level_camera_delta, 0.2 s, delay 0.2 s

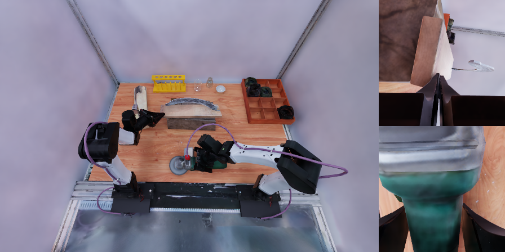R 51 825 251, -54 84 1, 2 0 100, 63. L -167 733 509, 59 20 78, 12 -98 16, 0. Camera 857, -1 86 51, 100 2 0

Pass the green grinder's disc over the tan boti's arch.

R502508500500501500458 L499528491487500502500
